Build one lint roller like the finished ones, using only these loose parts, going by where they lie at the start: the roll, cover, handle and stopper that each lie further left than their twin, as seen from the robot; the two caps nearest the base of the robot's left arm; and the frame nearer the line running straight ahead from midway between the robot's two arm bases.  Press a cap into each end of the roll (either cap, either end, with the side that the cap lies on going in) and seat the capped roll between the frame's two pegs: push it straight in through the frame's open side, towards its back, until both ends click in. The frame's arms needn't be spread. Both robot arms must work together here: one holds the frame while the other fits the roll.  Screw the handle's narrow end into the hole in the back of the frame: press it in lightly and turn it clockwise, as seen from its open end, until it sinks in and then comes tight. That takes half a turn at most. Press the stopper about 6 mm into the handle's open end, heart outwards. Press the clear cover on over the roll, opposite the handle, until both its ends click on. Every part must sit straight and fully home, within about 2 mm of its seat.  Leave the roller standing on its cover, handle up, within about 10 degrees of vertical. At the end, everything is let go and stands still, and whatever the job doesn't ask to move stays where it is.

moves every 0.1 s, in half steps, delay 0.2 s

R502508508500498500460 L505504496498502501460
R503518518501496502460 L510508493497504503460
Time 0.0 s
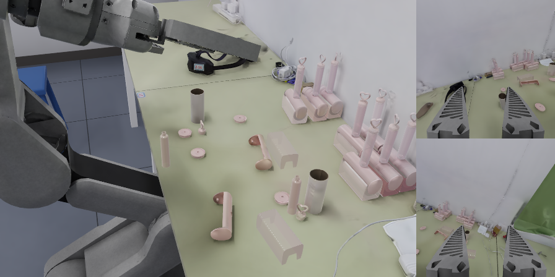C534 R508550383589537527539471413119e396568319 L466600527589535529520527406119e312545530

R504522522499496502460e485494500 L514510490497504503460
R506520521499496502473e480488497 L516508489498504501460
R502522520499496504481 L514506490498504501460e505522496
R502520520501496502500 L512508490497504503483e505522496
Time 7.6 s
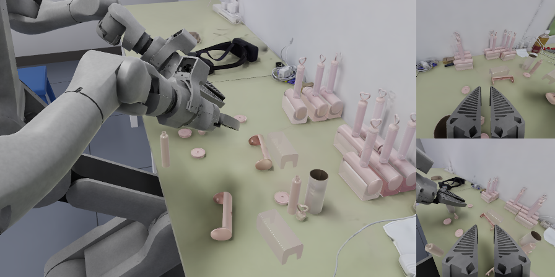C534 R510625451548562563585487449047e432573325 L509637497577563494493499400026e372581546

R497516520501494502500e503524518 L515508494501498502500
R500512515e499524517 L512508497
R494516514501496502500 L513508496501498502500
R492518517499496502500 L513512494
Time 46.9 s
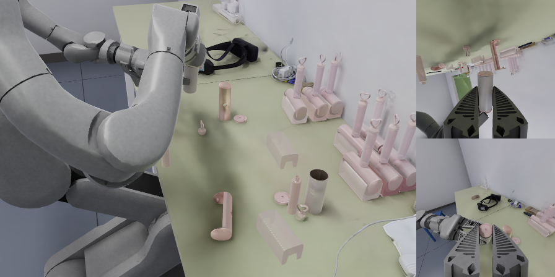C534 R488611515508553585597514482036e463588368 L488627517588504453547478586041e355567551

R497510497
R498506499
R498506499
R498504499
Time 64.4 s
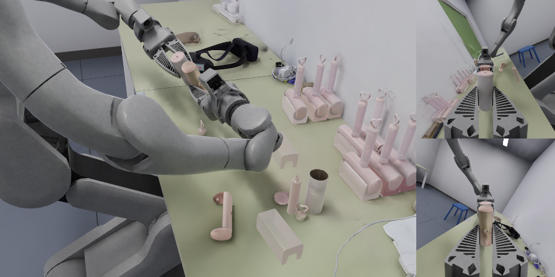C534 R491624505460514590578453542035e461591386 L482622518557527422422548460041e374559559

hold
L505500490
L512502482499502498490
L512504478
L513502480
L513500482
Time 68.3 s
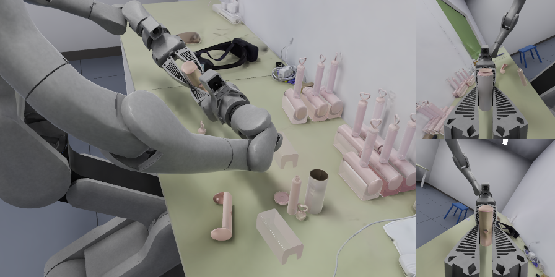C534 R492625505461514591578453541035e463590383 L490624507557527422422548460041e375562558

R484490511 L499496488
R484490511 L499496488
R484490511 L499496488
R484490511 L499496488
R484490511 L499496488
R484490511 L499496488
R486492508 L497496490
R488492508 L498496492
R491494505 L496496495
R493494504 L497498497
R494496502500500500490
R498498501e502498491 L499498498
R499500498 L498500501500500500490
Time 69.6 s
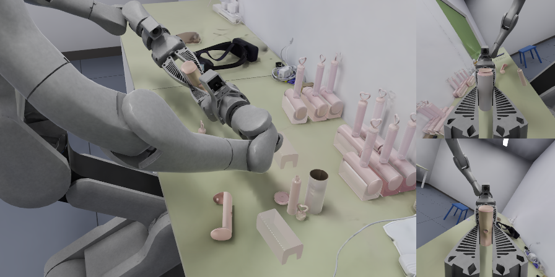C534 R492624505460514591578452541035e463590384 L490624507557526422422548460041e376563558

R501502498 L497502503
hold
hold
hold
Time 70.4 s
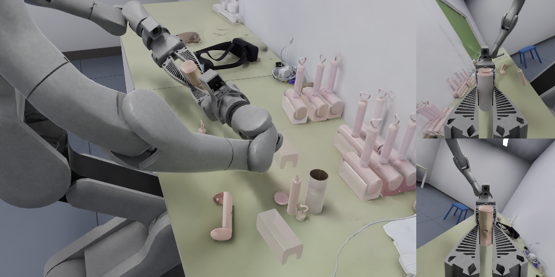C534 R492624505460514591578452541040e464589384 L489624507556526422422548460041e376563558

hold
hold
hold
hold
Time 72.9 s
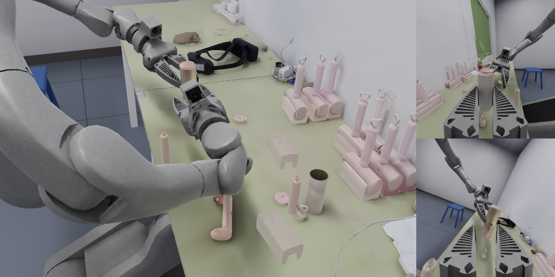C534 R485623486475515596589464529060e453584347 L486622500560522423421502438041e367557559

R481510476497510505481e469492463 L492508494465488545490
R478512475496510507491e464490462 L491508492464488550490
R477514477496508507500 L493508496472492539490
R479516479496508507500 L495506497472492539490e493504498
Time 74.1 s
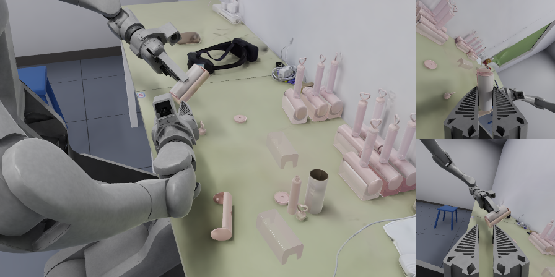C534 R476628475492517598596476513041e440576330 L486623500560522423481410460041e367555559

R486522481498510507500 L501496498467488543490
R483528476498510509500 L499500496462488550490
R482520482498506507500 L499500496474492534490e512514499
R487520483498508507500 L499500490488496516490e501512496
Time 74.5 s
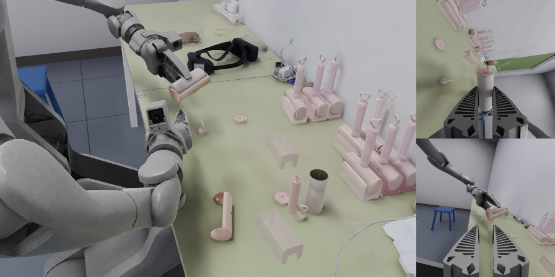C534 R475631471497518598598481506041e437574327 L486623500560522423512402482041e369557559

R489524482500510506500e471504492 L498498478491498507490
R486530479498510509500e467506493 L494502471491498507490
R485526484498508509500 L495500476493498504490
R487526485500510508500 L493504477493498504490
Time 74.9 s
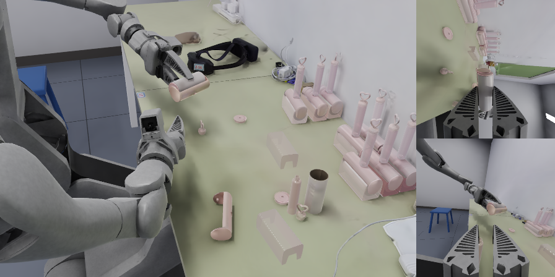C534 R473634468502518598599484501041e433574326 L486623498560521423520403489041e369559559

R496524485500512506500 L495504474493498506490
R491528482500510506500 L494504473493498506490
R487528485500508506500 L495502474493498504490
R490526486500508506500 L495502476493498504490
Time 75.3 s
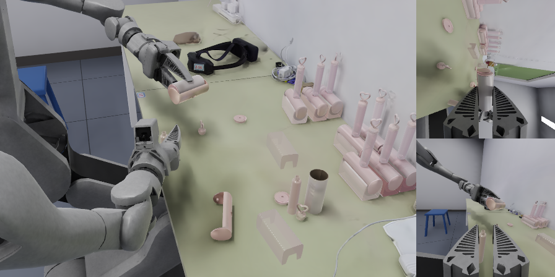C534 R473638465508518598599489494041e429575325 L486623494561520423524403494041e368560558

R490522486500506506500 L496502478495498505490
R490520488500506506500 L496502480495498505490
R493518490502506506500e477508500 L495502483
R493518490502506506500e477510500 L496502485497500503490
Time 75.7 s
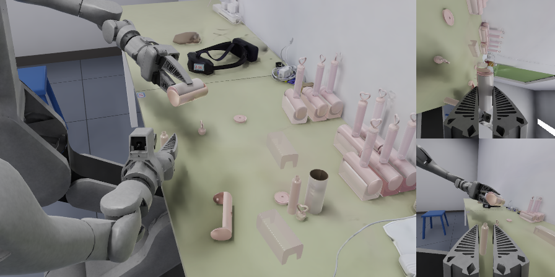C534 R472642463512518598599492489041e427575325 L485623490562518424527404498041e367561558

R493518490499506504500 L496502487495500504490
R496512493499506504500 L497502488
R498510494 L499500488
R496510495501504502500 L499498488496498501490
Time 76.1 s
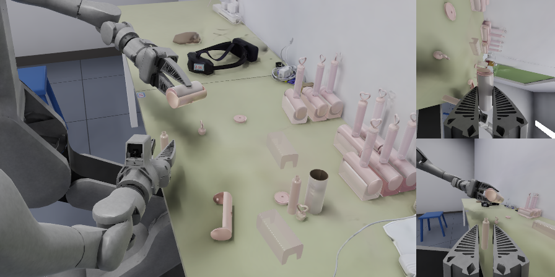C534 R471645461516518597599495485041e424577325 L485624488562518423529404500041e366561557

R498510492 L499500488
R494510493501504502500 L497502490
R495510495 L499500490496500501490
R493510496501502504500 L497500490
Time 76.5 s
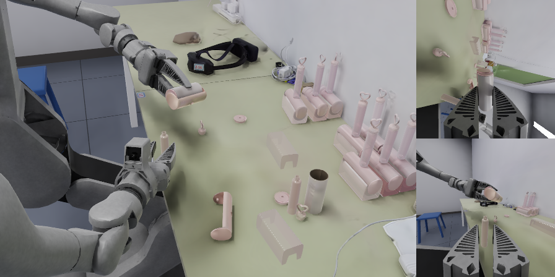C534 R472646460518518597598496482041e423577325 L485624487562517424529404502041e366562557

R492510494 L497500490
R492512494499502504500 L499498490499500502490
R495512495499504504500 L499498490
R495512495e482506501 L497500490497500503490
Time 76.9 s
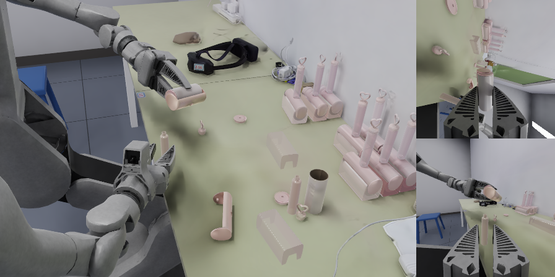C534 R471647459519517597598497481041e422578325 L485624485563517424530405504041e365562557

R494510493501504502500e482506501 L497500490
R491514492 L497502490
R490512495499502504500 L499500490498500501490
R493508498 L498500492
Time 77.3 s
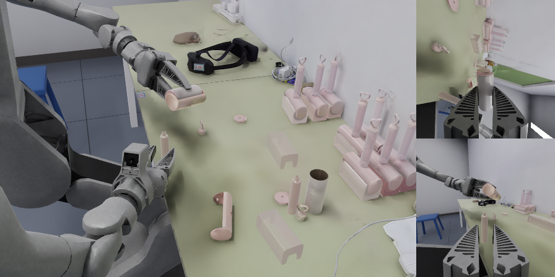C534 R471649459521517596598498479041e420579325 L485624484563517424531405505041e365562557

R493506498 L498500494
R495504497 L499500496
R496504499 L499500496
R496504499 L499500496
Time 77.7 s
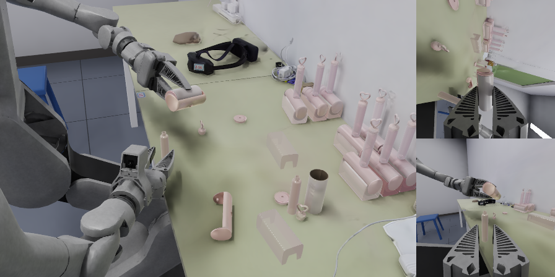C534 R471649458521518596598500478041e419579325 L484624483563516424532405506041e365562556

R496504499
R496504499
hold
hold
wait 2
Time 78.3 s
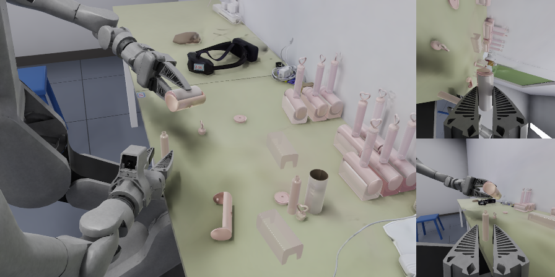C534 R470650458521518596598500479041e419579326 L484624483563516424532405506041e365563556

R502502508
R504502513
R505500517
R507496519
R506496519
R505496517
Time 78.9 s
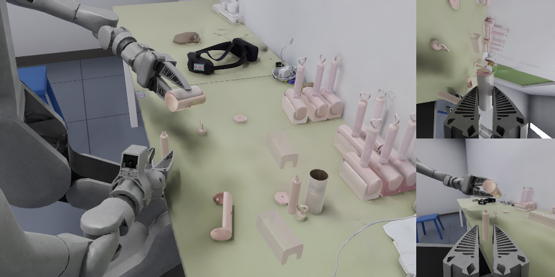C534 R471651460521519596598501478041e419580326 L484624483563516424532405506041e365563556

R504496515
R503496512
R503496512
R503496512
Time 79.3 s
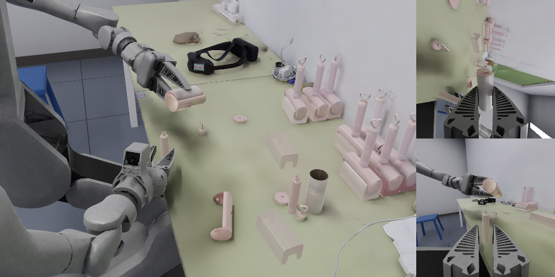C534 R471651463521519596598501478041e419581328 L484624483563516424532405506041e365563556

R505496511
R505496511
R504498513
R503498512
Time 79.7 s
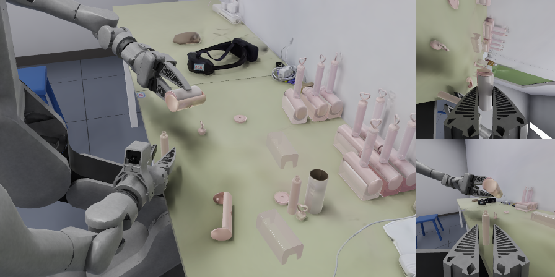C534 R471651464521519596598501478041e419582328 L484624483562516424532405506041e365563556

R505498511
R505500511
R505500511
R503500510
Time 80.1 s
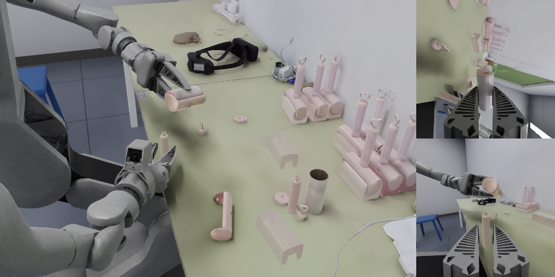C534 R472651466521518596598501478041e420583329 L484624483562516424532405506041e365563556

R503498510
R502498508
R504498505
R504498505
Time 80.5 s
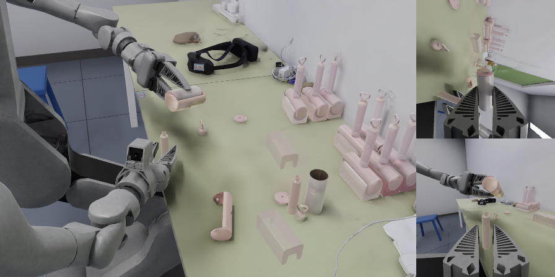C534 R472652467521518596598501478041e420584330 L484624483562516424532405506041e365563556

R503498503501500498465
R501498502501500498465
R501496502501500498482
R502498501499500498486
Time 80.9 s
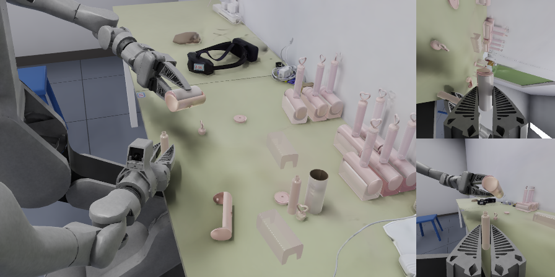C534 R472652467522518596598500478021e420584330 L484624483562516424532405506041e365563556

R502498501500500500486
R501498502500500500486
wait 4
R502476499
R502450499498500499490
R510466497484498494490
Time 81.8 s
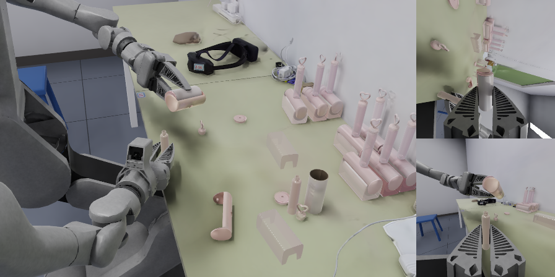C534 R472650468521518596598500478021e421582329 L484624483562516424532405506041e365563556

R513496496471494492490
R518512497466490489490
R525514499465490487490
R527516499463490488490e529484498
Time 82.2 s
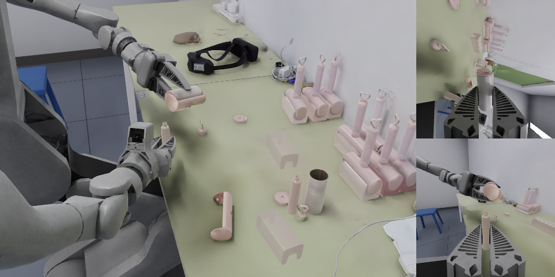C534 R474647468519532593598492482021e426575324 L484624483562516424532405506041e365563556

R527514501463488488490e527498507
R516518499464484490490
R521514502466484489490
R535496507471486485490
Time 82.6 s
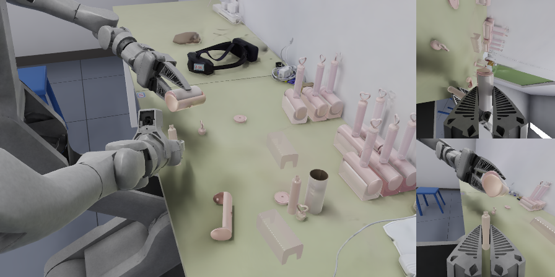C534 R477652467514555583598482495021e432573325 L484624483562516424532405506041e365563556

R538488508475486484490
R529488506484488488490
R527484507488490489490
R524484505487490489490e519518524
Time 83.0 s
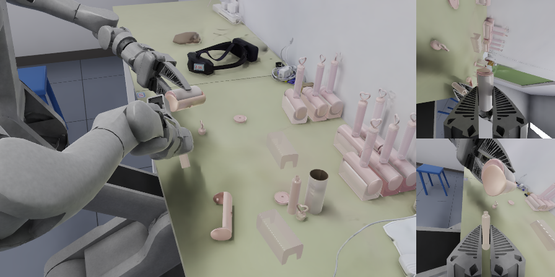C534 R483652468513567573596473508021e439576329 L484624483562516424532405506041e365563556

R527480509486490487490e525518528
R521482509491492490490
R531472508487488485490
R548464507481484476490
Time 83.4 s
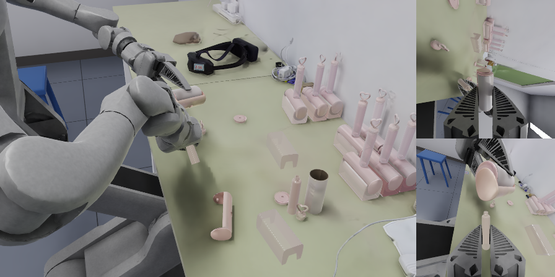C534 R488650468513573567593468517021e445578334 L484624483562516424532405506041e365563556

R560450512480480473490
R562444513480478474490
R545460510489488484490
R526476509498498492490
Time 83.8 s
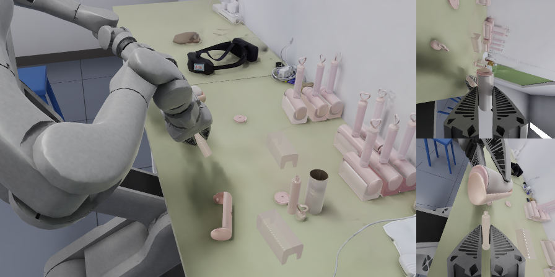C534 R495644468516580557584458535021e453577339 L484624483562516424532405506041e365563556

R505496503
hold
hold
hold
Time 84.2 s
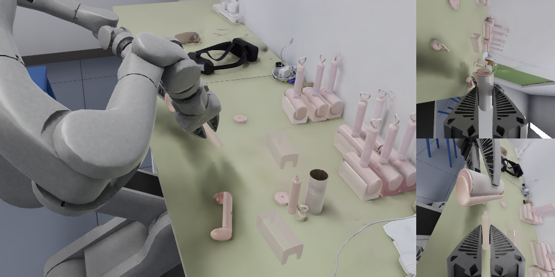C534 R499641469519580557582456536021e457576342 L484624483562516424532405506041e365563556

hold
R493496506502500501490
R490494509505500503490
R489494512
R488496510503500503490
R490494509
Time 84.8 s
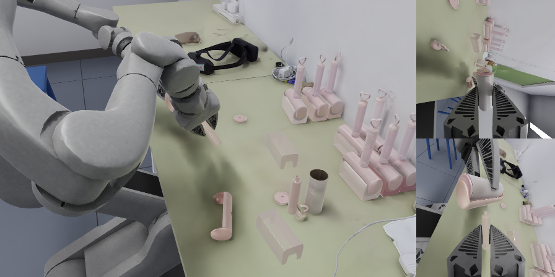C534 R498640471518579558582456535021e457577342 L484624483562516424532405506041e365563556

R491494507
R493494506
R496494507
R496494507
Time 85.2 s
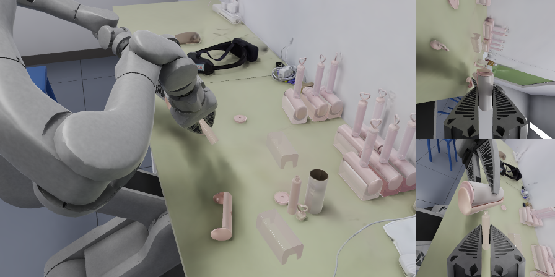C534 R496639472517579559583456535021e457577343 L484624483562516424532405506041e365563556

R495494505
R497496503
R497496503
R495496505
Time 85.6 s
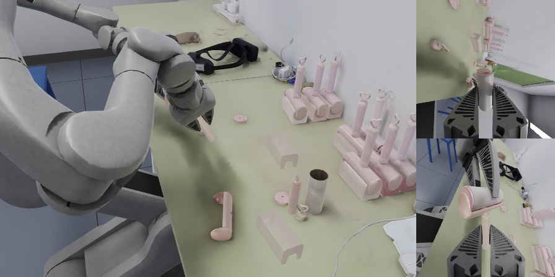C534 R495638473517579559583456535021e458578344 L484624483562516424532405506041e365563556

R493494506
R495494505
R495496505
R492494509502498499490
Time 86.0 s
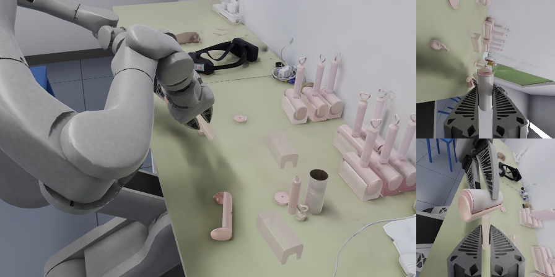C534 R495638473517579559583456535021e458578344 L484624483562516424532405506041e365563556

R493492510 L500502500
R491492511
R491492511
R491492511
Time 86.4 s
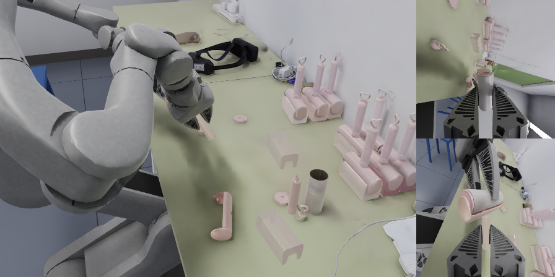C534 R495638474517579558583456535021e459578345 L484624483562516424532405506041e365563556

R493492510
R493492510 L498504499
R491492511 L498504499
R491494511
R491494511 L499504498
R490492509 L498504499
R490492509 L498504499510508491490
R490494509 L498504499520518482490
R491492511 L499502498523522477490
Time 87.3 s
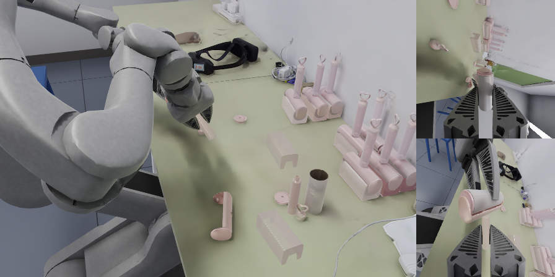C534 R495638474518579558583456534021e459578345 L484624483562516423529404504041e366563556

R491492511 L502500499523524477490
R491492511 L502500499523524477490
R491492511 L502500499523522477490
R491492511 L501500498523522477490
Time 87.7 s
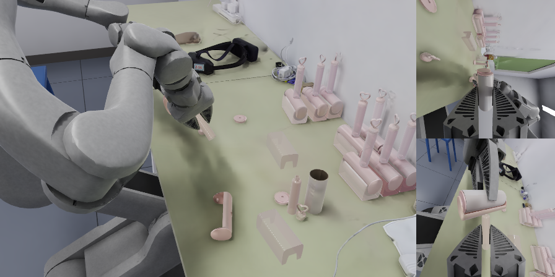C534 R495638474518580558583456534021e459578345 L484624483551520417512402484041e371564557

R491492511 L499500498523522477490
R491492511 L500500500522522475490
R491492511 L500500500522522475490
R493492510 L502500499523522477490
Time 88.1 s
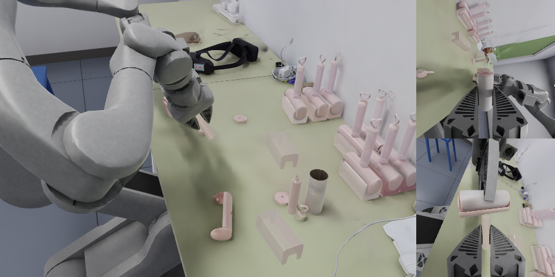C534 R494638474518580558583457535021e459578345 L484624483542525413492405469041e377563558

R493492510 L502500499523522477490
R493492510 L502500499524522474490
R493492510 L500500500524522474490
R493492510 L500500500524522474490
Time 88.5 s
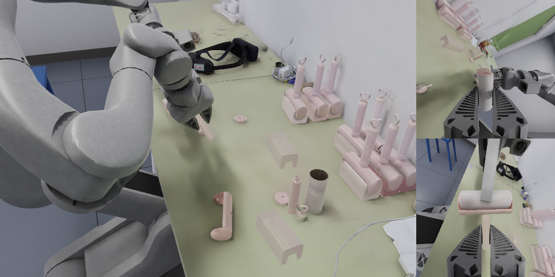C534 R494638474517580558583457535021e459578345 L484624482533533412470414457041e381560559

R493492510 L500500500524522476490
R493492510 L500500500523522477490
R493492510 L502500499522522475490
R493492510 L502500499522522475490
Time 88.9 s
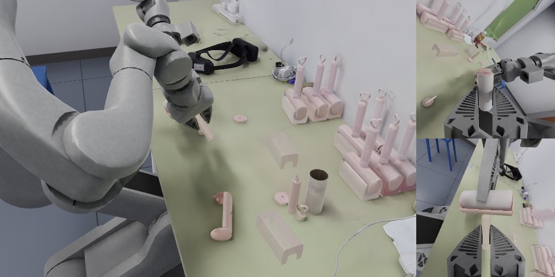C534 R494638474517580558583457535021e459578345 L483624482526542413450429451041e384557561

R493492510 L500500500524522474490
R493492510 L501498502524522474490
R493492510 L500498500522522475490
R495492510 L500498500522522475490
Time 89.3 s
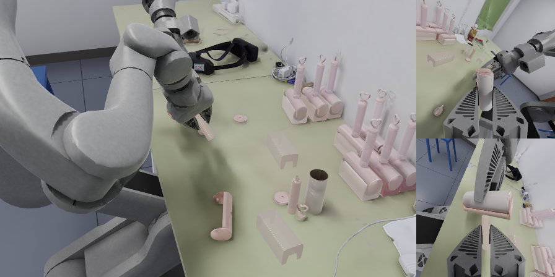C534 R494638474517579558583456535021e459578345 L483624482521552417431448450041e386554562

R494492508 L501498502522522475490
R494492508 L500498500521522473490
R494492508 L500498500521522473490
R494494508 L500498500512512484490
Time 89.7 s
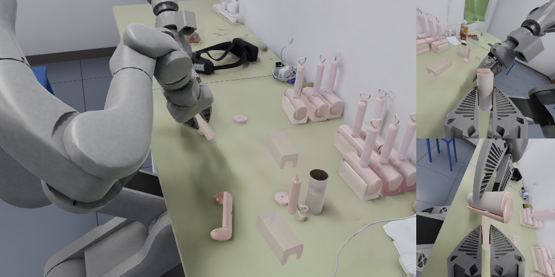C534 R494638474517579558583456535021e459578345 L483625482519561423416469455041e387551563

R494494508 L499498498503504495490
R494494508
R494494508
R494494508
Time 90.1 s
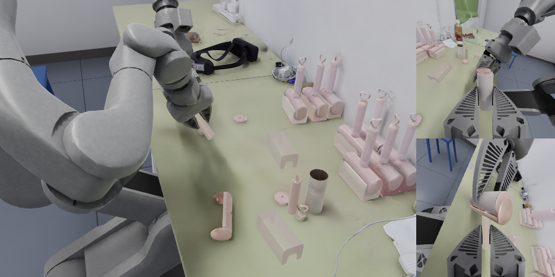C534 R494638474517579558583456535021e459578345 L483624482519564425412477458041e386549563

R494494508
R494494508
R494494508
R494494508 L500500500509510489490
R494494508 L500500500517518480490
R494494508 L500498500522522475490
R494494508 L500498500522522475490
R494494508 L498500499522524475490
R494494508 L499500498522524475490
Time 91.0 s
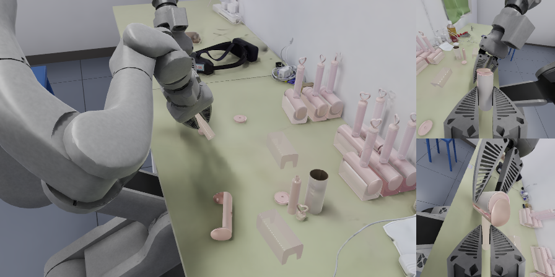C534 R494638474517579558583456535021e459578345 L483625482519571432405496469041e386547564

R494494508 L500498500520522476490
R494494508 L498498501520522476490
R494494508 L498500499522522475490
R494494508 L499500498522522475490
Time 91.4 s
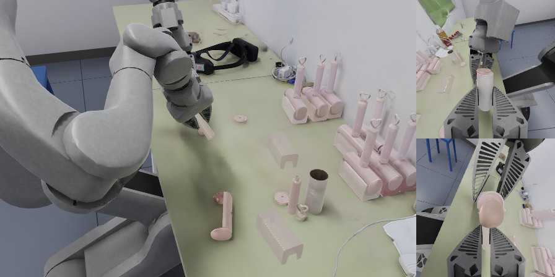C534 R494638474517579558583456535021e459578345 L483625483522577440402516486041e386545564

R495494505 L499500498520524476490
R495494505 L499500498520524476490e489500499
R496494507 L499500498522522475490e487502499
R493496506 L495502497520522476490
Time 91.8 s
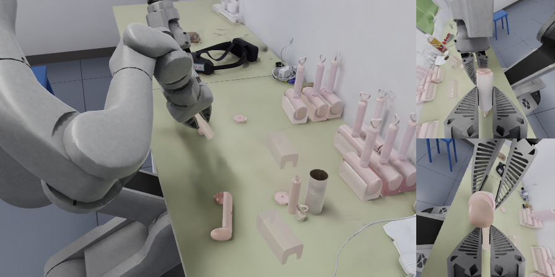C534 R494637474518579559583456535021e459578345 L483625483527581449406535506041e384542564

R493496504 L495502497520522476490
R493496506 L497502497521522477490
R493496506 L497502497521522477490e487502499
R493496504 L497502497520524476490e483504499
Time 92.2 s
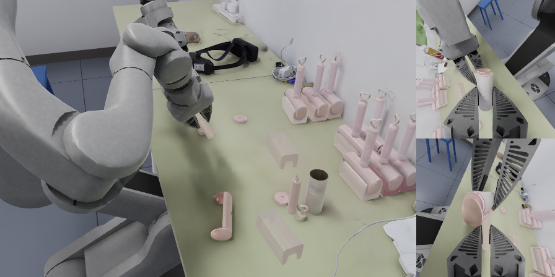C534 R494637474518579559583456535021e459578345 L483625483534584457416548526041e382542564

R491498505 L500500500500500500490
R491500505 L500500500500500500490
R493498504 L502496501503504495490
R493498504 L501496502503504495490
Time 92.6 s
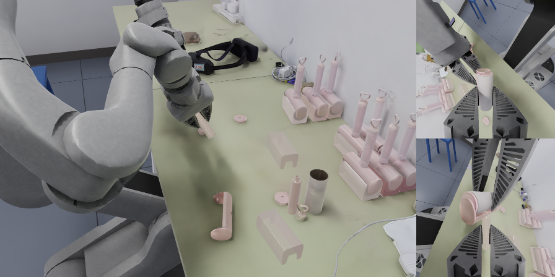C534 R495637475518579559583456535021e459578345 L483625484537584460421551534041e380542564

R492500502
R492500502
R492500502
R496500501
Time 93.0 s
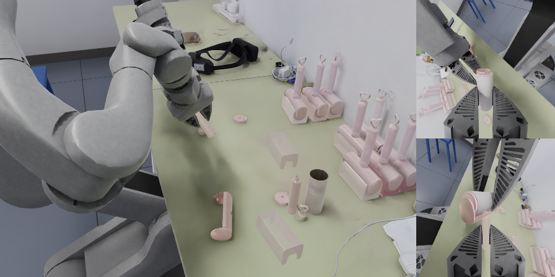C534 R494637475518579559583455535021e459578345 L483625484538584461423552536041e380542564

R500500500
R500500500500500500490
Le495514497
Le495514497
R498504499 L497504497
R498502499
